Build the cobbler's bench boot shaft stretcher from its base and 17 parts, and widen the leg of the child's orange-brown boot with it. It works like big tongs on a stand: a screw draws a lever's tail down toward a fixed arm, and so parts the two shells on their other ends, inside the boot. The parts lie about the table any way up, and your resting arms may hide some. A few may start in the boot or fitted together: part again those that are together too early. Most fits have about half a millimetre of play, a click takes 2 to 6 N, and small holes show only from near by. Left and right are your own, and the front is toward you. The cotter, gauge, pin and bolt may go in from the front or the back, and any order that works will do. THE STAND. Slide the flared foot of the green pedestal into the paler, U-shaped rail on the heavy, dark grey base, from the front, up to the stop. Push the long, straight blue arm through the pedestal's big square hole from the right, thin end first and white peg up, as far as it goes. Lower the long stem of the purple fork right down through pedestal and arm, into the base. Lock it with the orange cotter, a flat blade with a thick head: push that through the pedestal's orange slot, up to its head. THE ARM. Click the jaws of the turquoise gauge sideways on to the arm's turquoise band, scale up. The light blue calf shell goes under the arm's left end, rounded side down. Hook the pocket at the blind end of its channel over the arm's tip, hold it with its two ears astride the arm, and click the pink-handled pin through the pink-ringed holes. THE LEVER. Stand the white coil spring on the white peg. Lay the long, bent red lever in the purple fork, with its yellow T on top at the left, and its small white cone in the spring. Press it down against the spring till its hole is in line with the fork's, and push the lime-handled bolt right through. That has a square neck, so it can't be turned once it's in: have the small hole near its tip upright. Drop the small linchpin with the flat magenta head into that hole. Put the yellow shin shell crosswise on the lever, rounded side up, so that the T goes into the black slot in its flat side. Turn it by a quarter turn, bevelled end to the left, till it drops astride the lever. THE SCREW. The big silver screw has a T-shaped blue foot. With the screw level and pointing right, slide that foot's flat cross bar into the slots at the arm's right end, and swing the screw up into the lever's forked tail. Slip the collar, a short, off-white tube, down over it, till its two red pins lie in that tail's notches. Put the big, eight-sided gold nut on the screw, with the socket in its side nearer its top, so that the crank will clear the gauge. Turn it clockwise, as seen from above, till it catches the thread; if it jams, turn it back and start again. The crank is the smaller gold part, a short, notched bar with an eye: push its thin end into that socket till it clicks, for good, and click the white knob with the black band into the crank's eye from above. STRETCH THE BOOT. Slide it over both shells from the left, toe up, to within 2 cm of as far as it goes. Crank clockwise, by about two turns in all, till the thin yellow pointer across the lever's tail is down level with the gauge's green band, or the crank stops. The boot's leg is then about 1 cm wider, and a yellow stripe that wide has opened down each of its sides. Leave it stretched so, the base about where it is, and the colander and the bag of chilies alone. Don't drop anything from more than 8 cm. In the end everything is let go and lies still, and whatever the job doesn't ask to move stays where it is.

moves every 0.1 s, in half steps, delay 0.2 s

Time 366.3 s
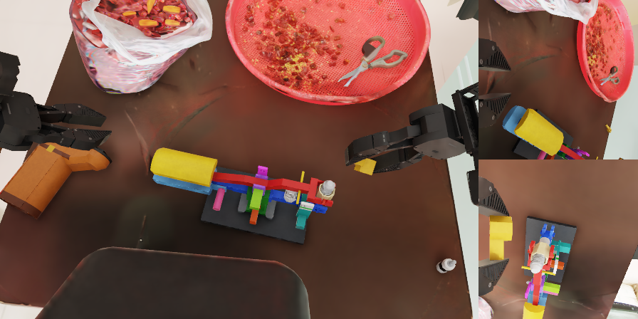C563 R550666330442581508418443495056e610606263 L434667349568567531542500409031e353603256

R489480492525474506490
R489482492525474506490
R485480492526474508490
R488482490526474508490
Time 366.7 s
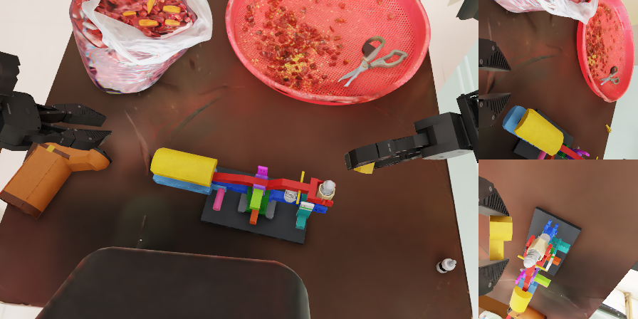C563 R548662329437576512424442469056e611609260 L434667349568567531542500409031e353603256

R490484489525474506490e520478460
R490488487525474504490e522466458
R496490485525474504490
R492488485525474506490
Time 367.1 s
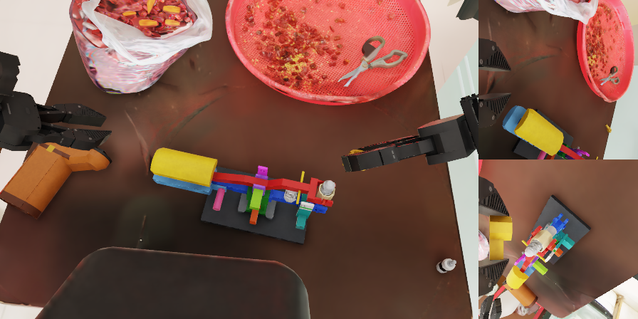C563 R545658328429570513436446445056e613609254 L434667349568567531542500409031e353603256

R492492485523476504490
R492492485523476504490
R492492485525474506490
R492492485523474506490
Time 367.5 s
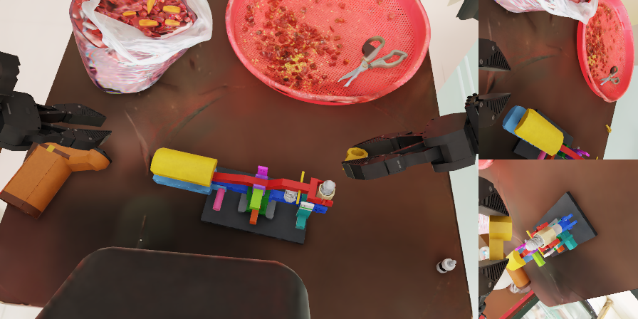C563 R543654326424564512451456425056e616605247 L434667349568567531542500409031e353603256

R492494485523474504490
R492492487523476504490
R492492485523476506490
R490494485523474506490
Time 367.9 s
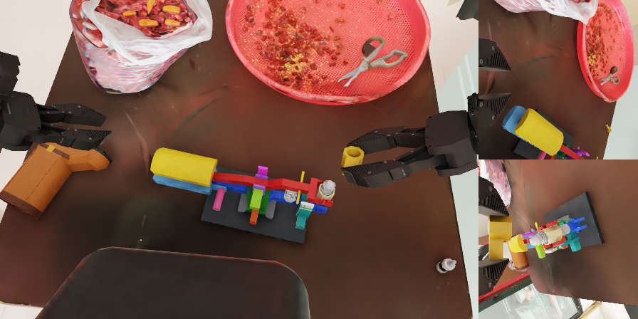C563 R541652324419558509469470410056e617603243 L434667349568567531542500409031e353603256

R489496483523474506490
R487498484523476506490
R487502480523476506490
R487516484515484504490
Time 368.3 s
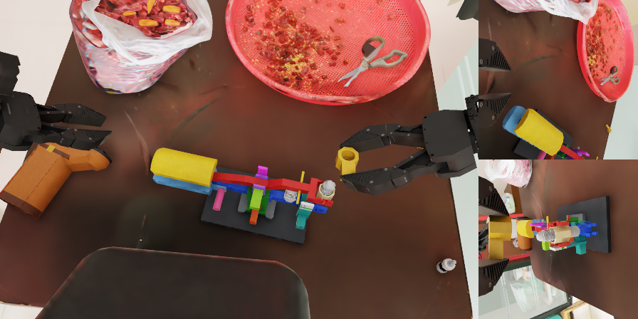C563 R538649321415553503488487402056e617602241 L434667349568567531542500409031e353603256

R494526489506492501490
R494524491504494501490
R495520493
R495518495502498502490
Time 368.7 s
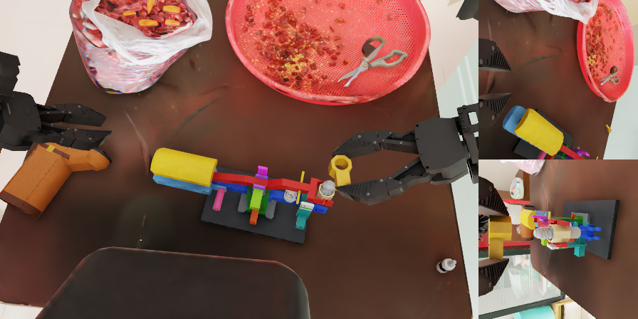C563 R536652318414551499499497400056e617603240 L434667349568567531542500409031e353603256

R495514497504496501490
R497514496
R497514494502498500490
R495514495502498500490
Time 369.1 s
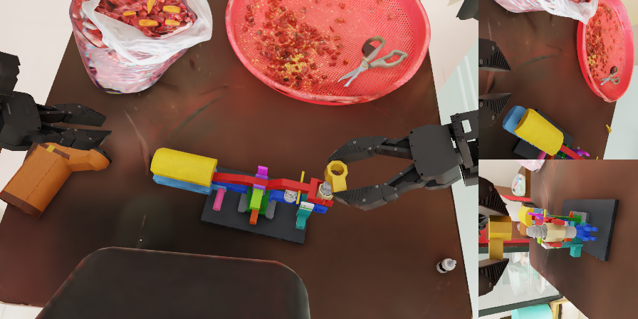C563 R535655317413550499501499400056e617604240 L434667349568567531542500409031e353603256

R497508496
R498504498
hold
hold
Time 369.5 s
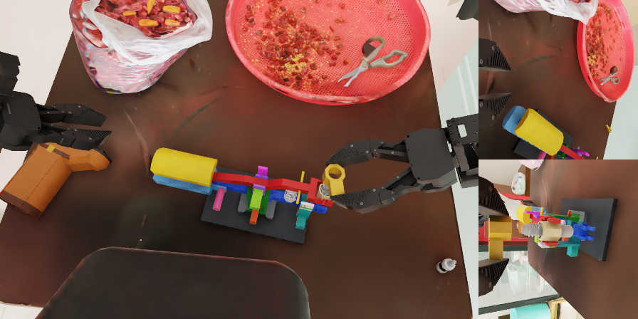C563 R534657317413550498502500400056e617605240 L434667349568567531542500409031e353603256

hold
R500506498
R502512500500498502490
R502514500
R502514500498500502490
R500514500
R500512500
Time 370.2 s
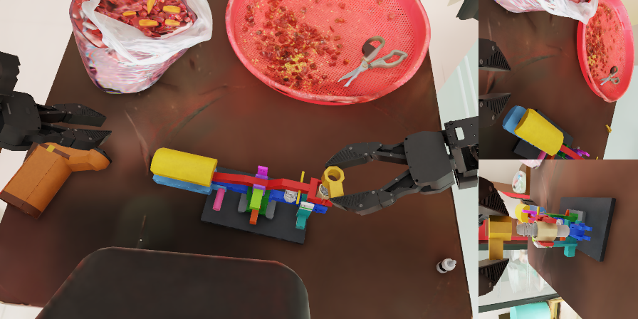C563 R534659317413549498503501400056e617606241 L434667349568567531542500409031e353603256

R500508500
R500508500
R500508500
R500508500
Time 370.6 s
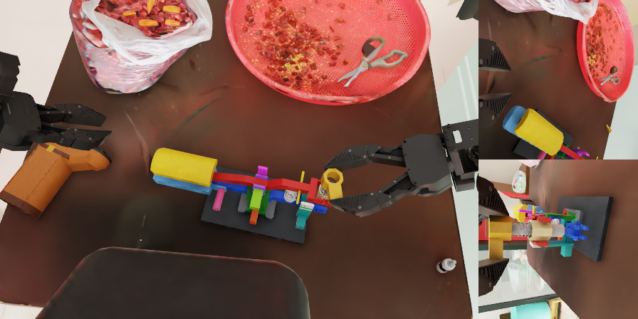C563 R534661317413549498503500400056e617607241 L434667349568567531542500409031e353603256

R500508500
R500510500
R500510500
R500510500
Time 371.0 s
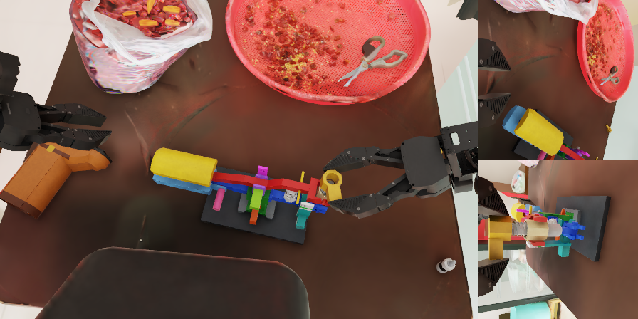C563 R534662316413549498503500400056e617608241 L434667349568567531542500409031e353603256

R500508500
R500508500
R500508500
R500510500
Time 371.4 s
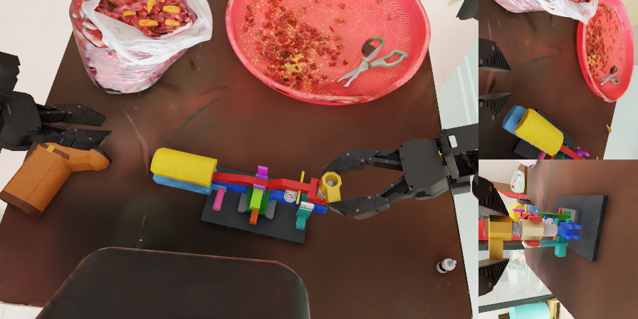C563 R534664316413549498503500400056e616608241 L434667349568567531542500409031e353603256

R500508500
R500506500
R502506500
R502506498
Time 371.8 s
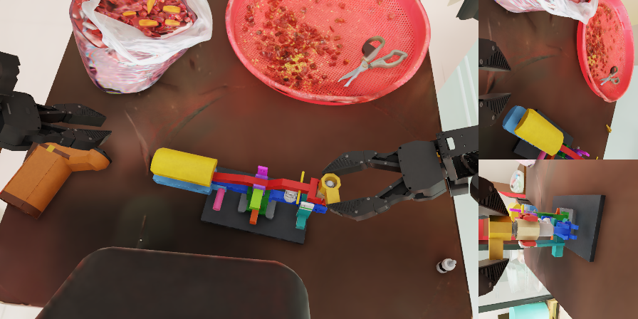C563 R534665316413549498503500400056e616609241 L434667349568567531542500409031e353603256

R500504498
hold
hold
hold
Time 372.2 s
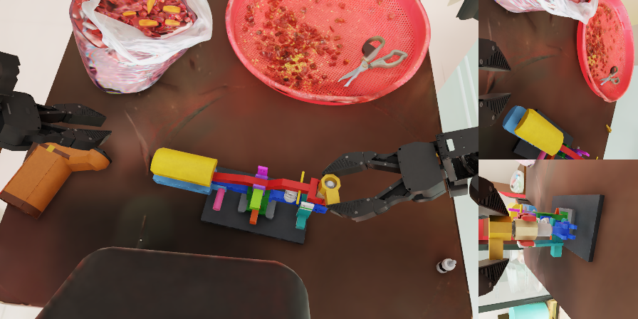C563 R534666316412548498503500400056e616609241 L434667349568567531542500409031e353603256

R498502500500518500490
R496502503500534500490
R499504494498536500490
R497504494498536500490
R497504494498536498490
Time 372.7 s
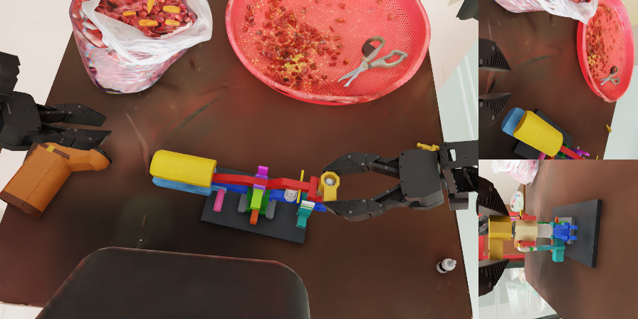C563 R534666318413548513486501401056e618603236 L434667349568567531542500409031e353603256

R499504494498538498490
R499504494498538500490
R497504494498536500490
R497504494498536500490
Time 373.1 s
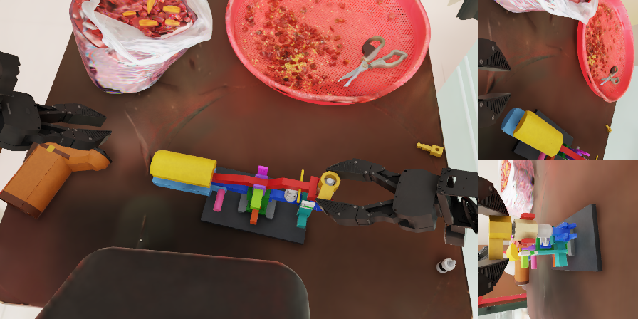C563 R533666319421548538458501409056e618591229 L434667349568567531542500409031e353603256

R497502494496536501490
R497502494496536501490
R495502497498536500490
R496502499498538500490
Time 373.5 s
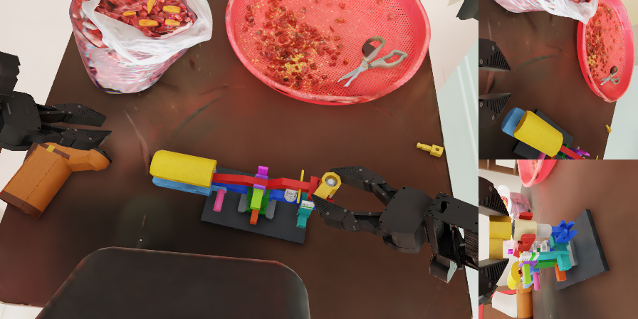C563 R533666320434548558434501425056e618585226 L434667349568567531542500409031e353603256

R495502497498538502490
R493502497498536502490e502512514
R494502499498536502490e503526520
R494502499498536500490
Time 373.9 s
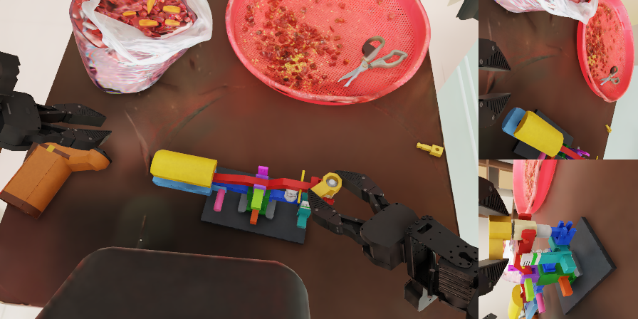C563 R534666321454548575415501447056e618585225 L434667349568567531542500409031e353603256

R494502501498536502490
R494502501498536502490
R494502501498538502490
R494502503500538502490
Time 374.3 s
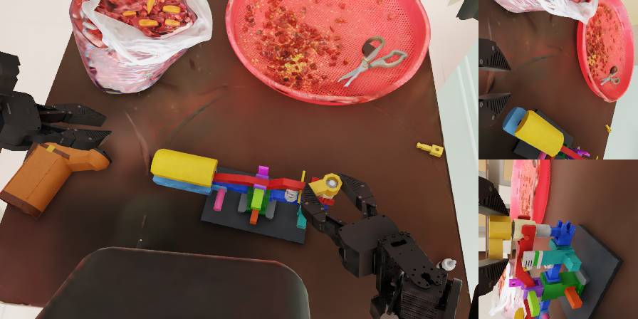C563 R534666321477548585404500473056e618595230 L434667349568567531542500409031e353603256

R494502503500536502490
R496502503498536502490
R497502505498538502490
R495500505500522502490
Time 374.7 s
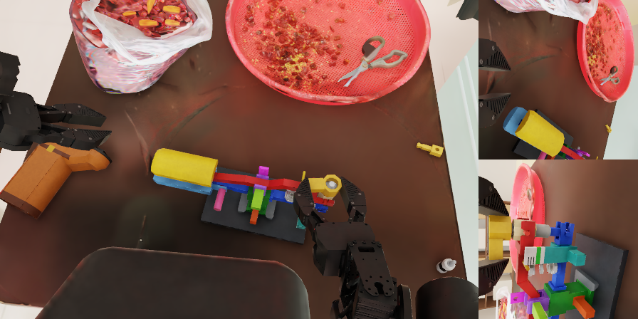C563 R535667322502548588400500502056e615615236 L434667349568567531542500409031e353603256

R492500503
hold
hold
hold
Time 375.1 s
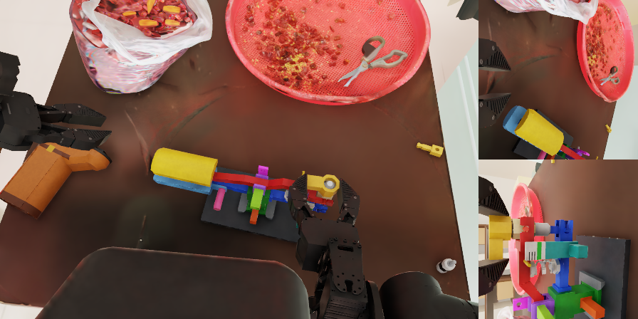C563 R534667322513548587401499515056e610628241 L434667349568567531542500409031e353603256

R500502500500500500514
R500502500500500500512
R510466523498502500509
R519428546498502502500
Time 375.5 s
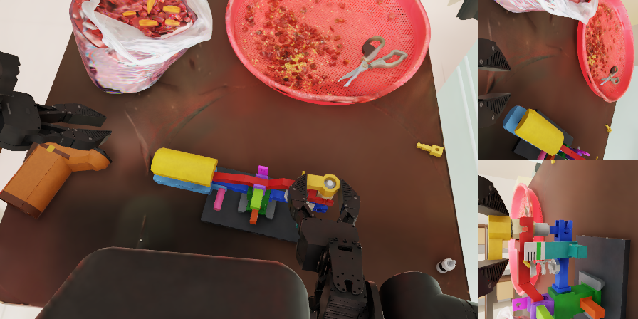C563 R534667322513548587401499515060e611627241 L434667349568567531542500409031e353603256

R538428561501510508500
R552460559500516512500
R557482552498518512500
R560488549494518513500
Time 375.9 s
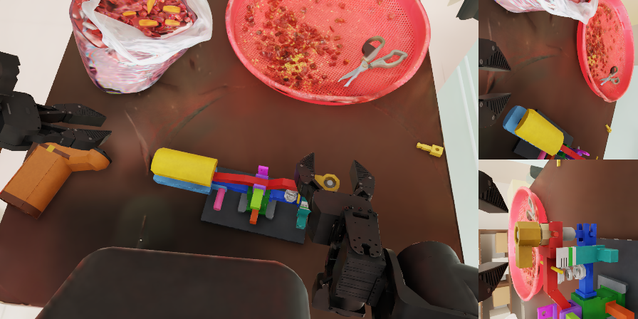C563 R539659330514553584402495520066e612621244 L434667349568567531542500409031e353603256

R560492549492520513500
R560490549496520511500
R558492548494518511500
R560494549492520511500
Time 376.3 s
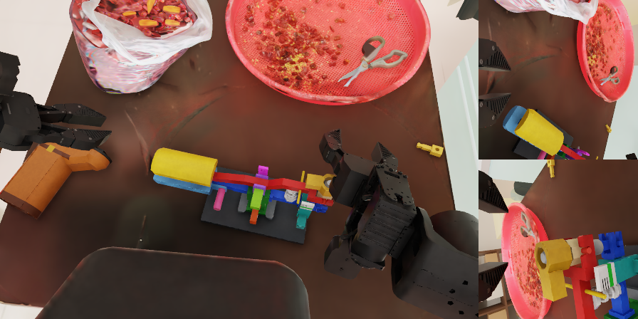C563 R550658339520560578406488533066e614615244 L434667349568567531542500409031e353603256

R558490550496520511500
R554494546494520513500
R556498546490524514500
R547496541493520509500e491518520
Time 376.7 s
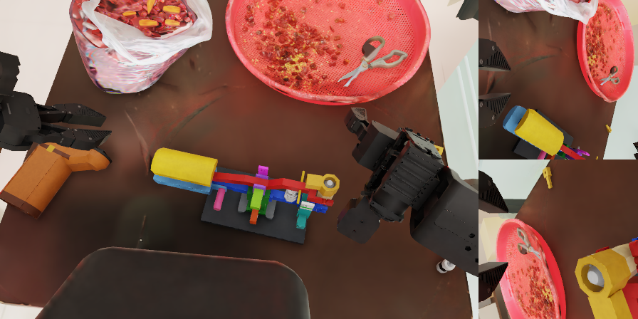C563 R562659348524567570413482547066e614614246 L434667349568567531542500409031e353603256

R545502540494522511500
R549516541488526514500
R549520541486530514500
R542520538488532514500
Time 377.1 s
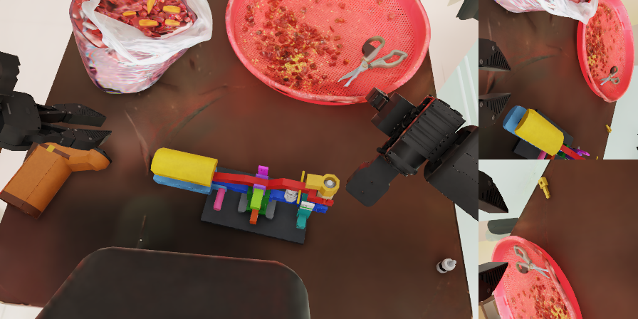C563 R572661356529574560424480562066e612617251 L434667349568567531542500409031e353603256

R533528531490532512500
R526534524488532512500
R517542518487532510500
R512544514489534510500
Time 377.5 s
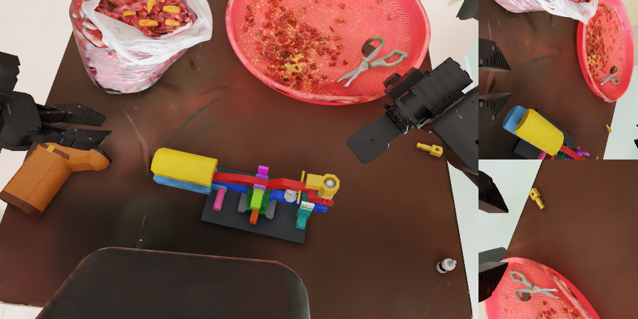C563 R580667362534582545442481579066e606623259 L434667349568567531542500409031e353603256

R505552507489534510500e469514537
R503552504489534508500e471508537
R504550499489532506500
R504548501491532506500
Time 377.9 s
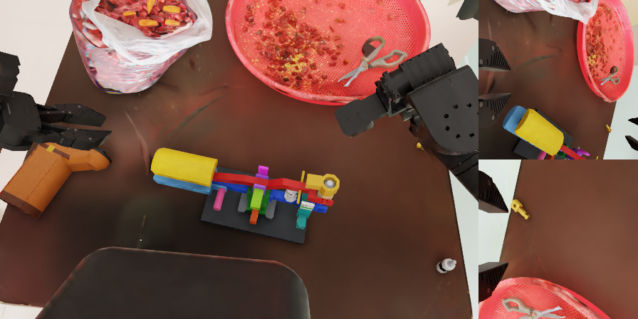C563 R583677364538588529465485593066e600628267 L434667349568567531542500409031e353603256

R510546498493534505500
R512544498493534507500
R522540499493536505500e476494530
R530534497493536505500e479486532
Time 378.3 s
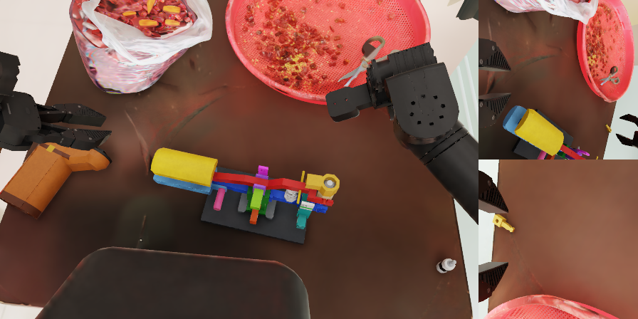C563 R585687363539591513489490599066e593631273 L434667349568567531542500409031e353603256

R544520499494534503500
R552516498495536505500
R562508494495534505500
R562498496497530505500e501472516
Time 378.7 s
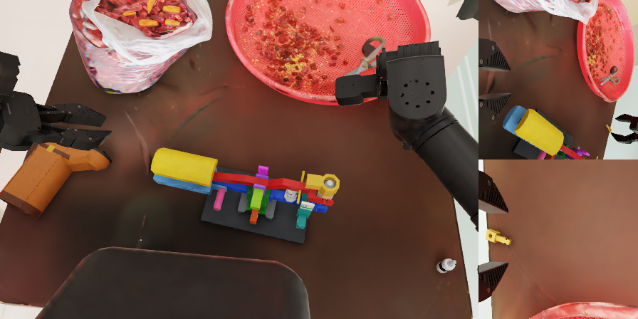C563 R592694362537593498515496599066e588630278 L434667349568567531542500409031e353603256

R554496498499524504500e504470515
R546502499500516500500
R532514497500510500500
R520518497500506500500
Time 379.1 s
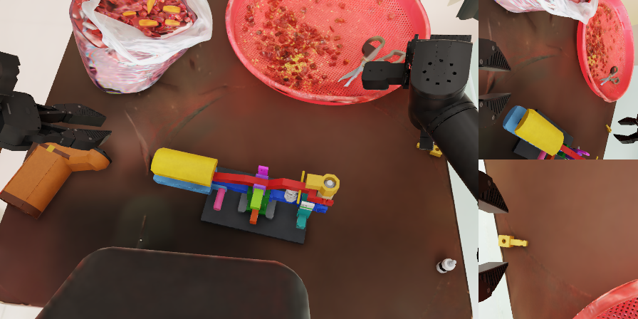C563 R603695361532594489534500594066e587627282 L434667349568567531542500409031e353603256

R514514498
R512512496500504500500e505488503
R512510496e505484505
R520504499500504498500
